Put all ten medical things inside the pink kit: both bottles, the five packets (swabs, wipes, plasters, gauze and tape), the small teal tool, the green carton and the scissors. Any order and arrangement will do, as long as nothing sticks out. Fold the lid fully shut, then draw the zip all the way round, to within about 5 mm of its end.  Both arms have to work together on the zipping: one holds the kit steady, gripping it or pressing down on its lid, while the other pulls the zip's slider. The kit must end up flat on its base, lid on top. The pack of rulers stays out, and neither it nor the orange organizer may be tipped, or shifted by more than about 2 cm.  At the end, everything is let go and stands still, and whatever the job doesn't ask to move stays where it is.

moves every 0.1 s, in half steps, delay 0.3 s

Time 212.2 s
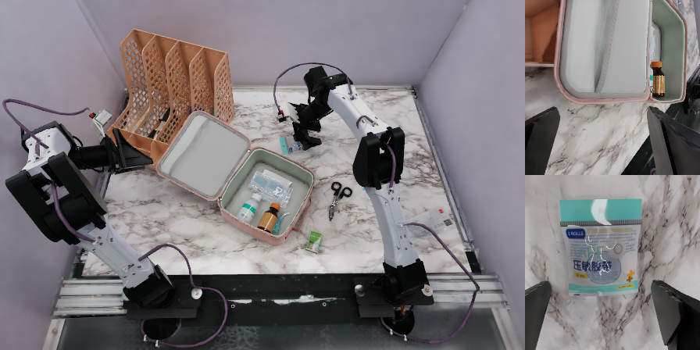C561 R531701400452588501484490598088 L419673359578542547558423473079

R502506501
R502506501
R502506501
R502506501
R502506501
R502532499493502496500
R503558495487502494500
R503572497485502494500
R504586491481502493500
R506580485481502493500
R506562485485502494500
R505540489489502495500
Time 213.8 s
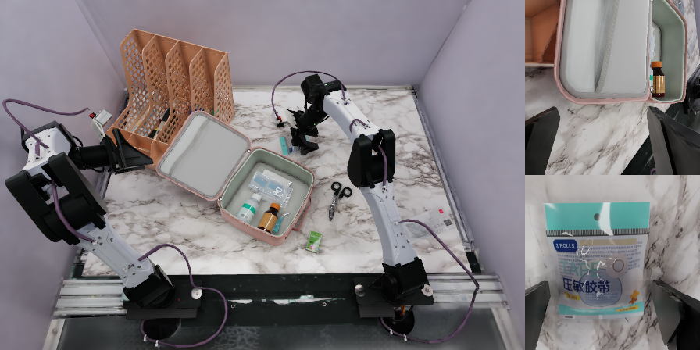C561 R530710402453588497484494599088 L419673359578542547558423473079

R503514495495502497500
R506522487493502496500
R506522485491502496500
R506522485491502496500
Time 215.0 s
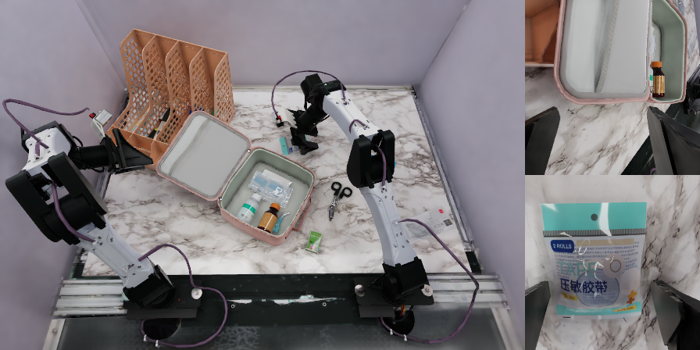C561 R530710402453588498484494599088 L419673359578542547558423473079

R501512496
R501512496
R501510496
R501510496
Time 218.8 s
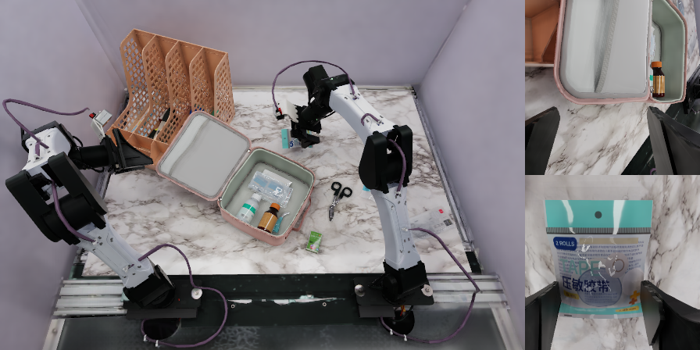C561 R530695395455589509499490599066 L419673359578542547558423473079

R422424380501576513490
R417432398505558520490
R414438417512540526490
R430470467519520530490
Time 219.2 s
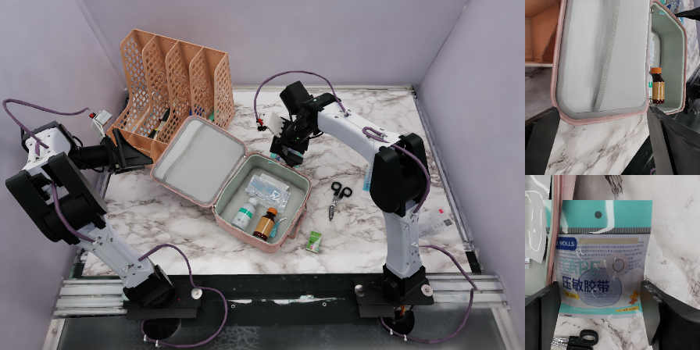C561 R519691373466593516529494596066 L419673359578542547558423473079

R447498507523506531490
R469522523520502526490
R477534525517502523490
R483526518511502520490
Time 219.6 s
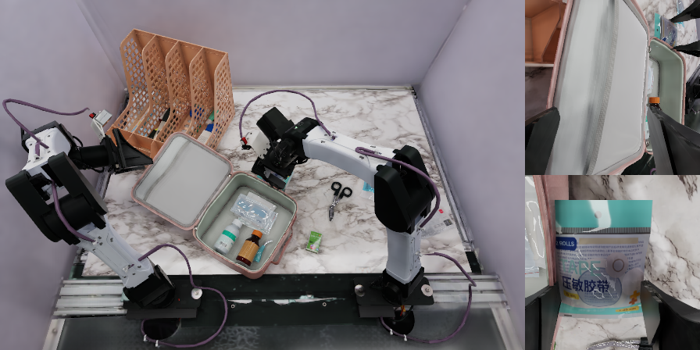C561 R510695357470594519542496591066 L419673359578542547558423473079

R489520511507502514490
R489500511505500514490
R487482511505500514490
R484468514507500514514
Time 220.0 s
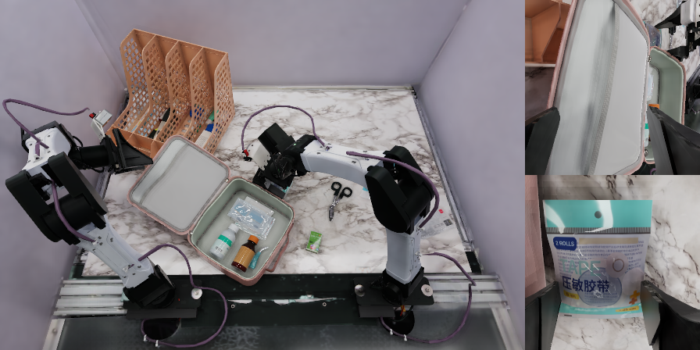C561 R511706356469593520543494590066 L419673359578542547558423473079

R484466514506500516509
R484466514506500516508
R486466515506500516500
R484466514509500515500
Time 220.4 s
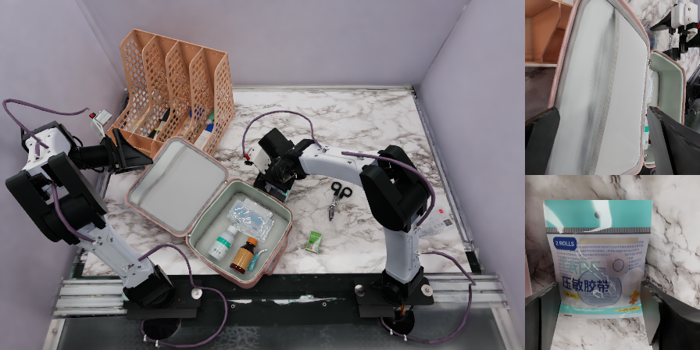C561 R511709355470594519543495590071 L419673359578542547558423473079

R484466514509500515500
R484466514509500515500
R486464515507500512500
R488464513507500512500
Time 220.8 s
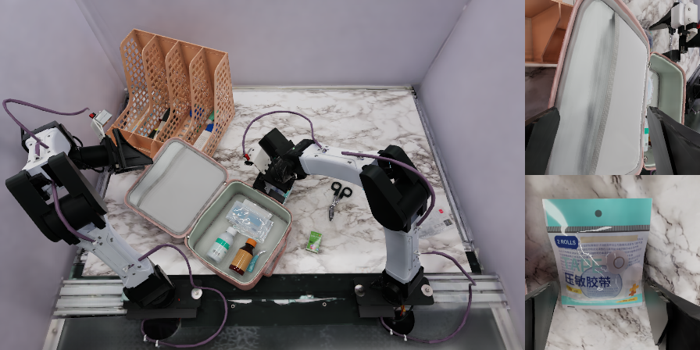C561 R511709355470593519543495590074 L419673359578542547558423473079

R493468513506502508500
R496476514507502506500
R500490508
R501502504
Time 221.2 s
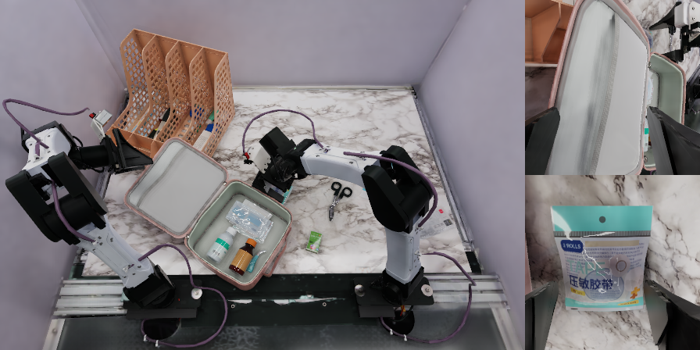C561 R509707355465592520542496591074 L419673359578542547558423473079

R501504502
R502506501
R502506501
R502506501
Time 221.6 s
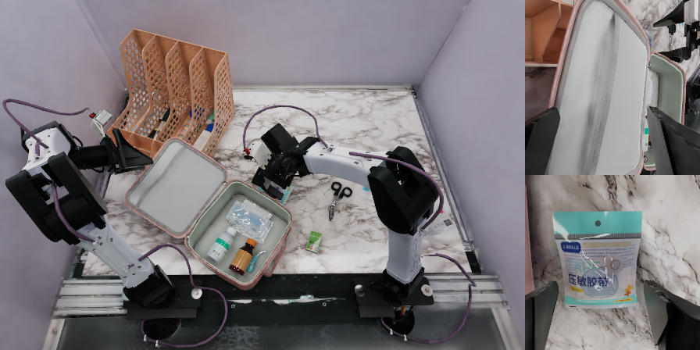C561 R509704357463590522543495590074 L419673359578542547558423473079

R502504501
R502504501
R502504501
R502504501
R502504501
R520458478489502489500
R540412459478504480500
R544372474485518488500
R542350497494530498500
R584384510497556503504
R621422521497578505500
R661466518490590499507
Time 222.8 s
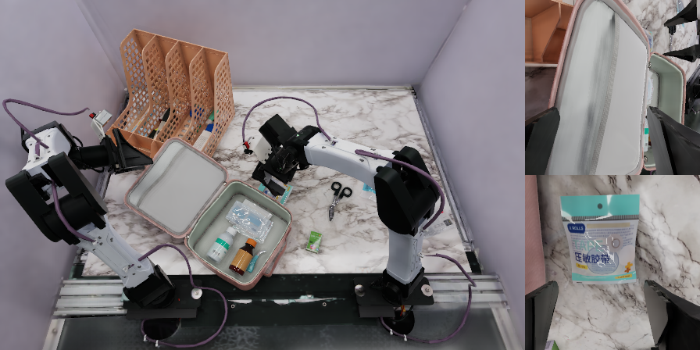C561 R511695356468593519546498589074 L419673359578542547558423473079

R680496506483594495505
R680508498481592495507
R677508495481592495505
R672506500485590496506
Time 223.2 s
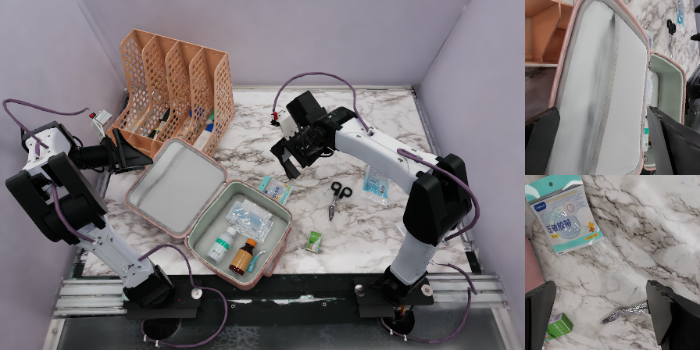C561 R527681361473591531574500567080 L419673359578542547558423473079

R668506505488590497500
R666524507488588497500
R662542506488586499500
R660554507490582499500
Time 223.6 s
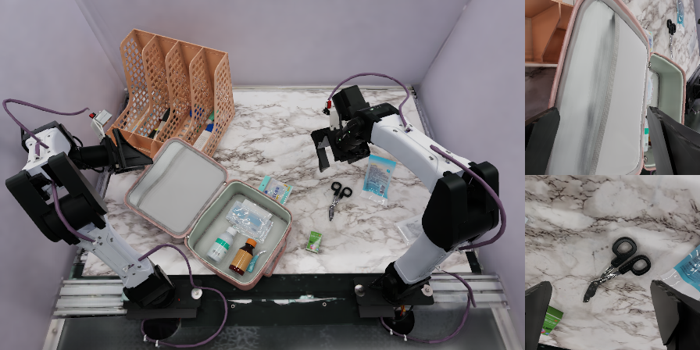C561 R555682365489594533597502525087 L419673359578542547558423473079

R656564514492580498500
R616578516494556498500
R577594512492536498500
R529588491490514499500
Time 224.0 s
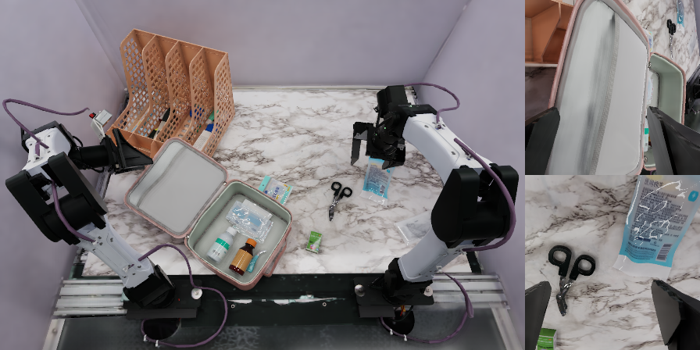C561 R581686367504595531598503480088 L419673359578542547558423473079

R503574480488502499500
R497546481490498499500
R497526489494498498500
R498518493
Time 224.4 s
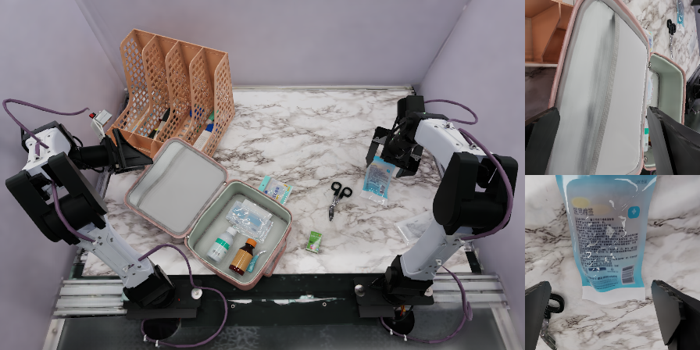C561 R594698368510596526592501460088 L419673359578542547558423473079

R498516491494498498500
R499516489494498498500
R497518487492498498500
R497516489492498498500
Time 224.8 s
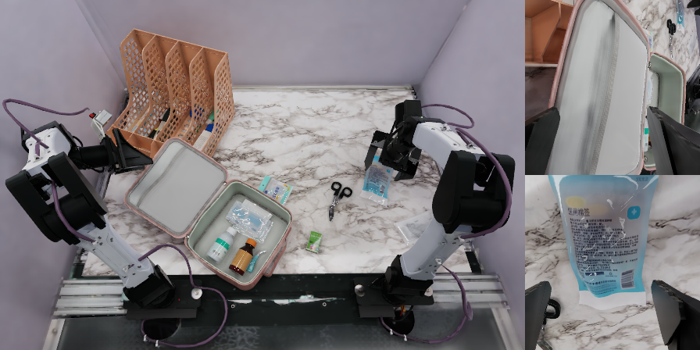C561 R594700368510596525592501460088 L419673359578542547558423473079

R498514491494498498500
R500506494
R499500496
hold
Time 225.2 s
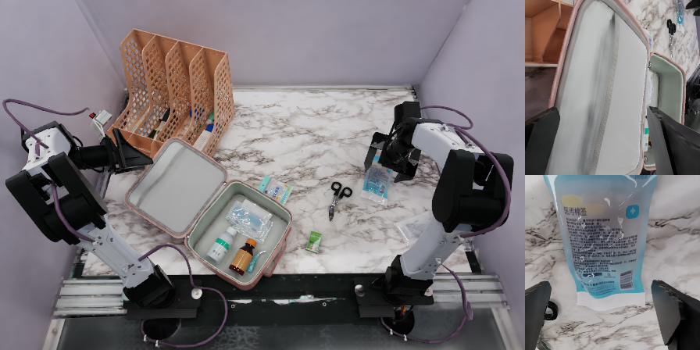C561 R594702367510597523592500460088 L419673359578542547558423473079

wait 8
R506520502502496501500
R512544503504492501500
R510556501502494501500
R506560500
R505552503499500502500
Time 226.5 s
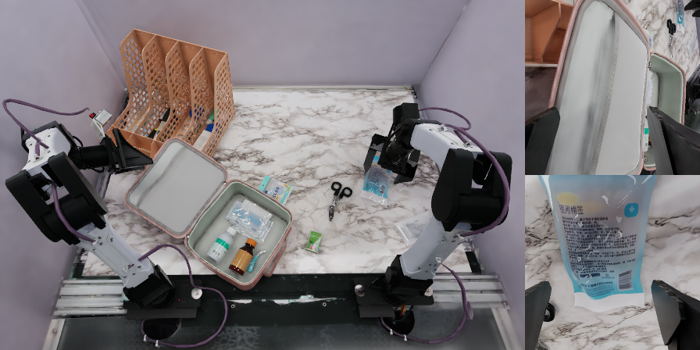C561 R594703366511597522592499461088 L419673359578542547558423473079

R506546502
R506534500499500502500
R505526497497500503500
R501512504501500502500
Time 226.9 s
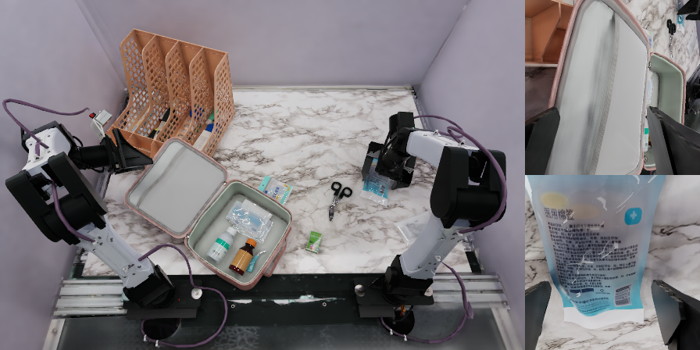C561 R594710364510597521593498463088 L419673359578542547558423473079

R499506510503498503500
R499506510
R499506510
R499506510
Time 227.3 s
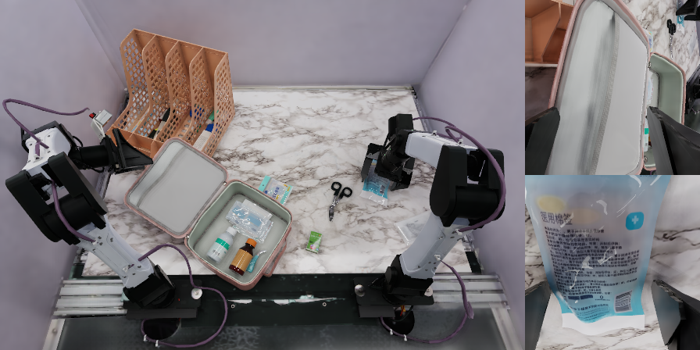C561 R594712364510597521593498464088 L419673359578542547558423473079

R500506508
R498506508
R499506504
R500506500
R501504498
R503504497
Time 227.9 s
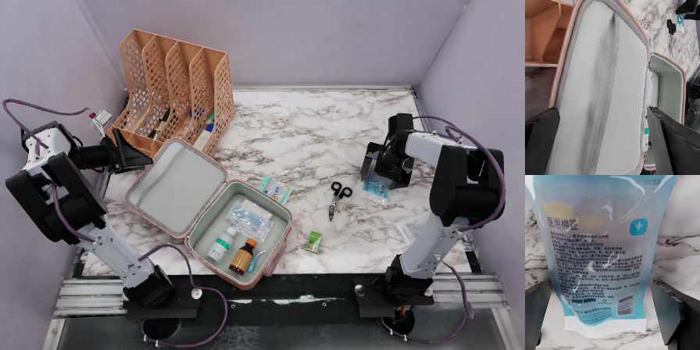C561 R594712365510597523593499464088 L419673359578542547558423473079

R503504497
R503504497
R503504497
R503504497
R503504497
R503504497
R503504497498502499460
R503504497498502499460
R501504496498502499460
R501504496498502499460
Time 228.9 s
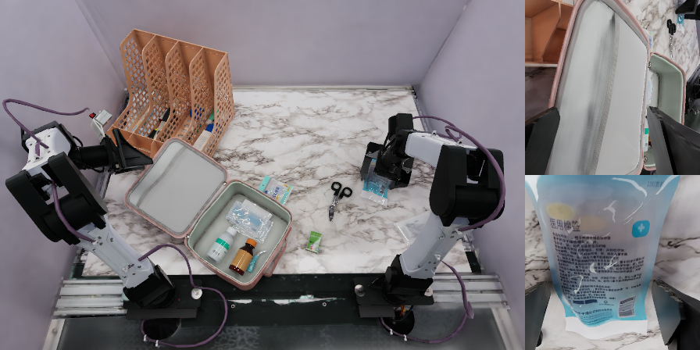C561 R594712366509597523593500464083 L419673359578542547558423473079

R499504496498502499460
R501504496498502499460
R501504496
R499504496
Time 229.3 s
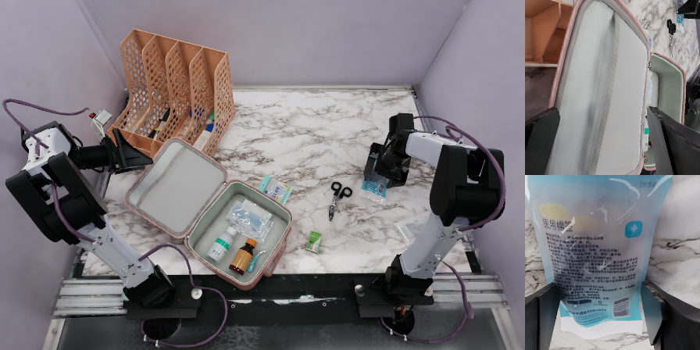C561 R594712366509597524593500464068 L419673359578542547558423473079

R499504496
R499504496
R501504496
R499504496
R501504496
R499504496
R499504496
R499504496
R499504496
R501504496
R501504496
R497474470485500500490
R493446447475500502490
R491402448477498500490
R487362463485496500490
R460350481502482499490
R429354487513470497490
R384386467513454499490
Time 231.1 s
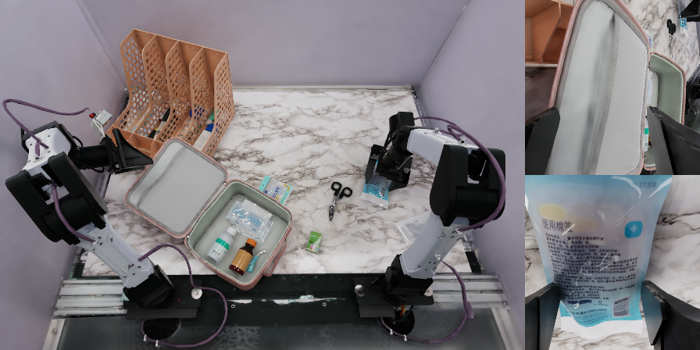C561 R594708361508599514593498465068 L419673359578542547558423473079

R356414452506442500490
R348428441504438499490
R350434435502440499490
R351436436504440501490
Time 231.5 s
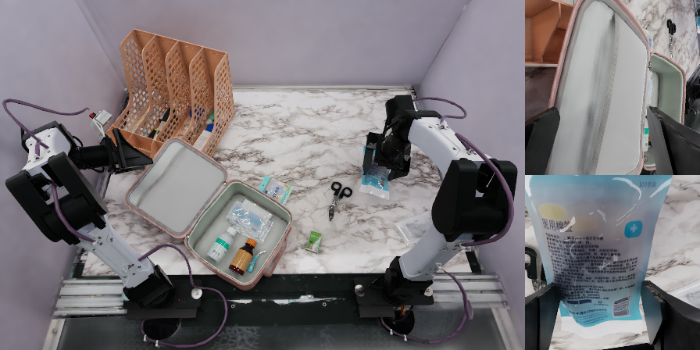C561 R583692361506598520598499478068 L419673359578542547558423473079

R352434440508440502490
R351440446510440503490
R349446446511438505490
R348458441507436504490
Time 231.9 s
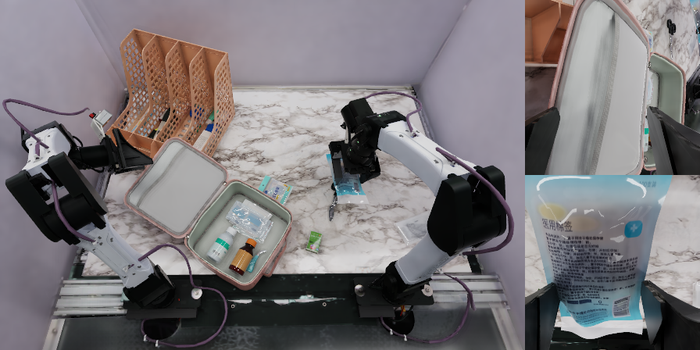C561 R559687352499598519599499512068 L419673359578542547558423473079

R350470440504436501490
R351480436501434498490
R354482435499434498490
R356478433498434499490
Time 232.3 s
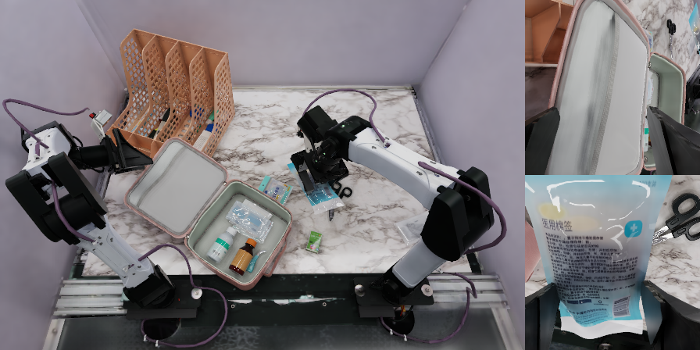C561 R534682344490597521590500544068 L419673359578542547558423473079

R356474435500434500490
R362478443503442503490
R366480450504448507490
R402494472508468510490
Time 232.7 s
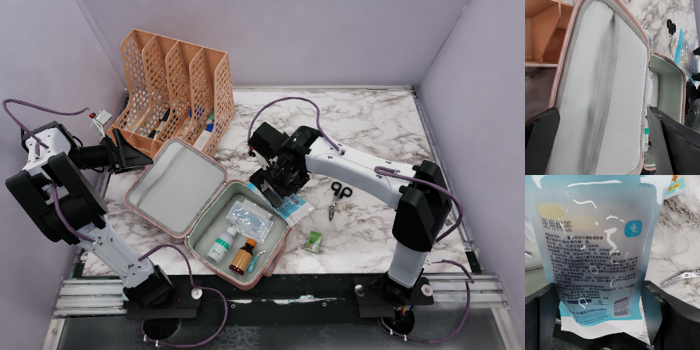C561 R510683335485598515570500572068 L419673359578542547558423473079

R434502493509484515490
R464530503509496515490
R470552511510500517490
R487578503506500510490
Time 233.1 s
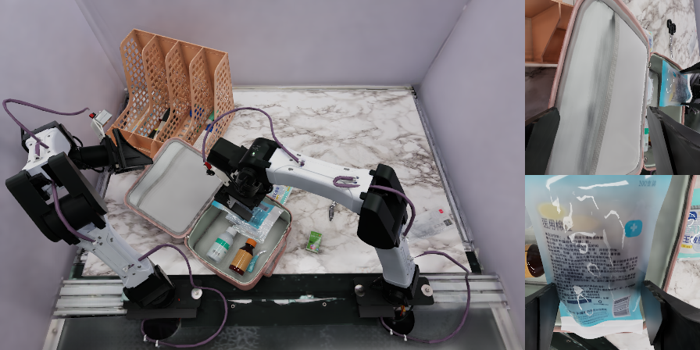C561 R490685329479597512551500586068 L419673359578542547558423473079

R492582500504500507490
R496562499503500505490
R501546496502500501490
R503518497
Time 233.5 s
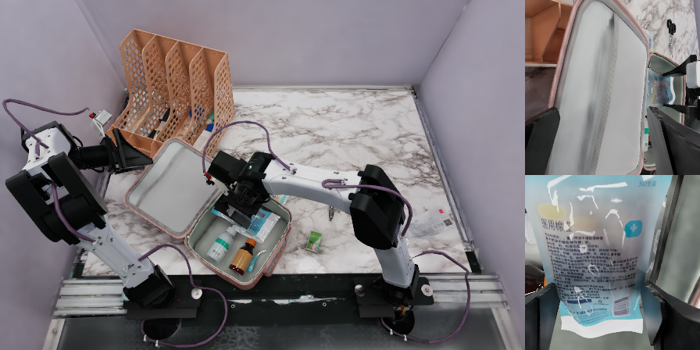C561 R489695328478597512550500587068 L419673359578542547558423473079

R501498498502500501490
R499488498501500502514
R499488498501500502511
R499488498501500502510
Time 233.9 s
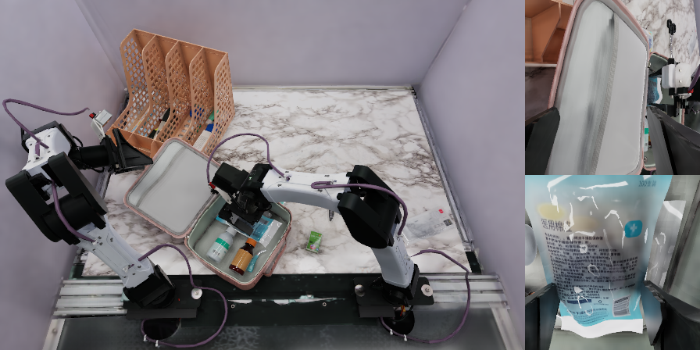C561 R491706327480597511550500587068 L419673359578542547558423473079

R501488498
R501488498
R501488498
R498486499
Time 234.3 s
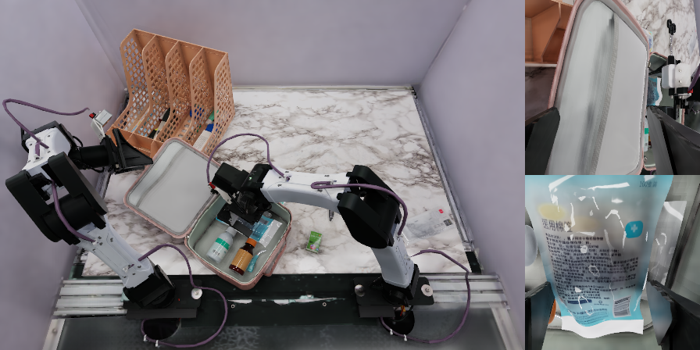C561 R491706327480597511550500587079 L419673359578542547558423473079

R498486499
R498486499
R498486499
R498488499
R498488499
R498490499
R501494498
hold
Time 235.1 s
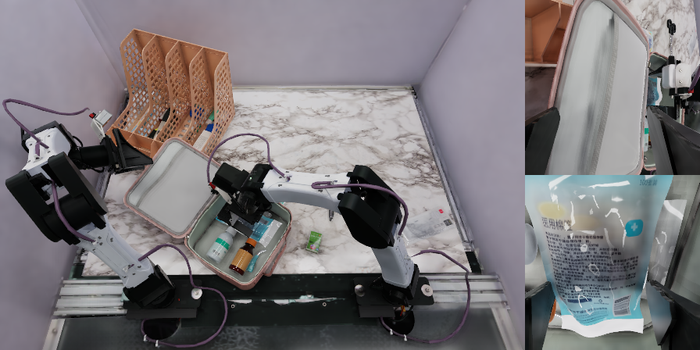C561 R491706327479597511550500587078 L419673359578542547558423473079

hold
hold
hold
R524448488495498488500
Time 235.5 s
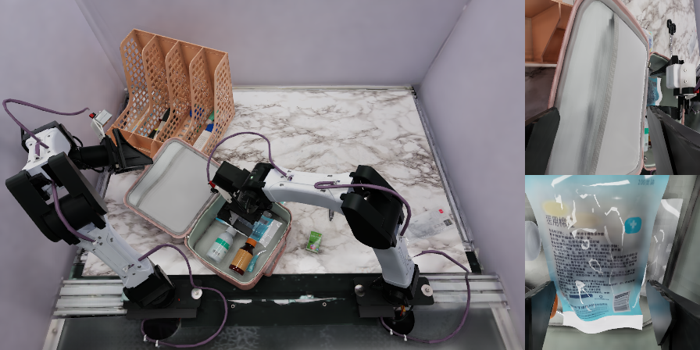C561 R491705327478597512550500587078 L419673359578542547558423473079

R545394477489494479500
R526358505497488495500
R495338542507480520500
R511380590517474538500
R534426631519472544500
R565474654520480541500
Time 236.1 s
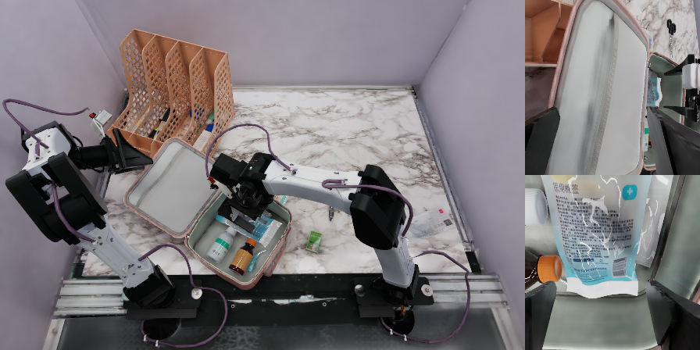C561 R493693327482598510548500588078 L419673359578542547558423473079

R574498660521484539500
R550536625518490532500
R525558593516494525500
R499582549510494517500
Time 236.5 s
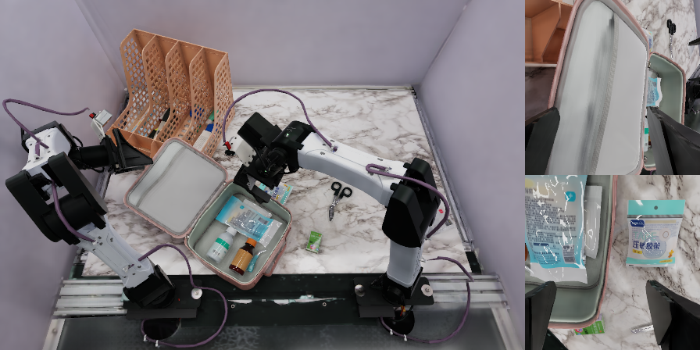C561 R502680345464592517544501590078 L419673359578542547558423473079

R486594521505494512500
R486586505498494506500
R495582495494494500500
R492558498494496500500
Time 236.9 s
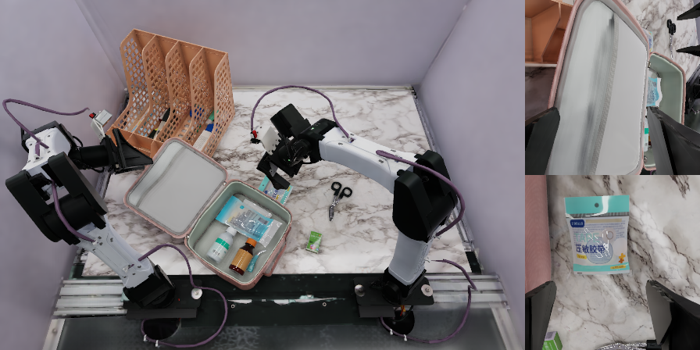C561 R512688357459589521546500589078 L419673359578542547558423473079

R491542502496496501500
R488530505498496501500
R486524507
R488526505498496501500
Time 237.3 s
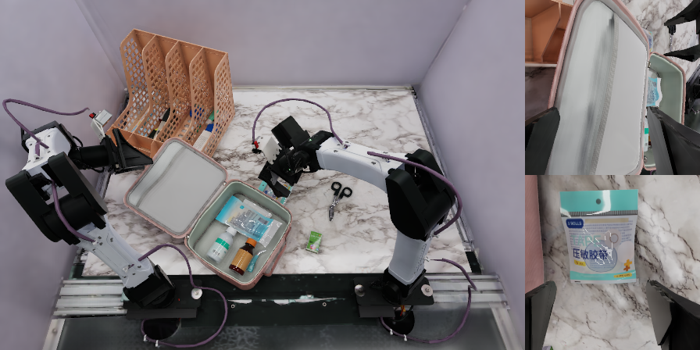C561 R513698355459589519545501589078 L419673359578542547558423473079

R489526503496496501500
R489524501496496501500
R491514502
R493500504
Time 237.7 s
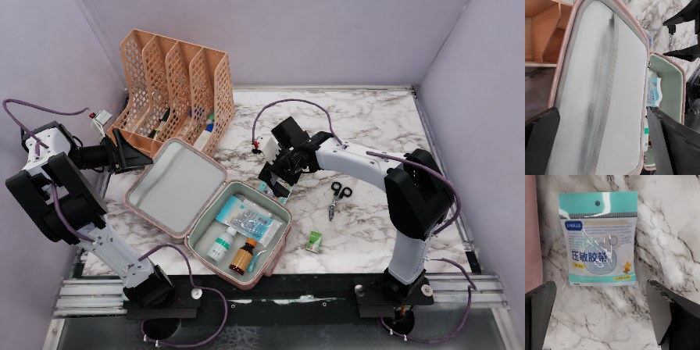C561 R512699355459589520545501589078 L419673359578542547558423473079

R495492505
R497492505
R497492503
R499492504
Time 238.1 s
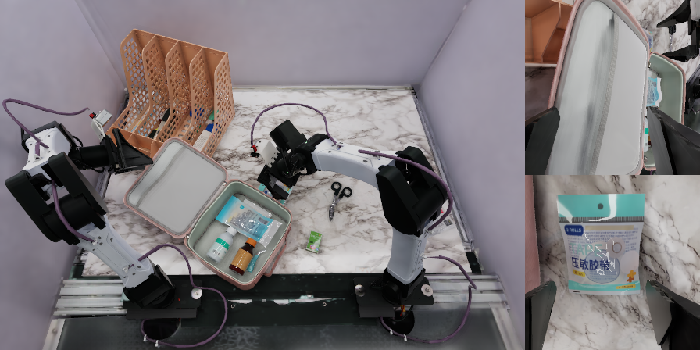C561 R512702355459590517544503590078 L419673359578542547558423473079

R499492504
R499492504
R499492504
R499494504
R499496502
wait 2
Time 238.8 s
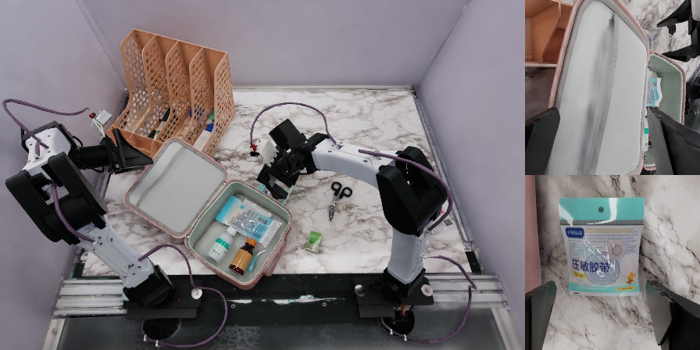C561 R511702355458589517543503590078 L419673359578542547558423473079

R494522498502498501500
R486544496
R489558495
R499574487
R510578478493498494500
R511570476491498494500
